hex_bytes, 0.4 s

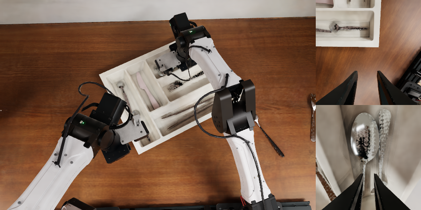R 87 859 520, -5 96 27, -46 -27 85, 19. L -105 757 172, 17 98 9, 47 0 -88, 35. Camera 894, 0 93 37, 100 0 0

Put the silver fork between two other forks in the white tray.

7208205667E77A2947C838008008008008008009DA
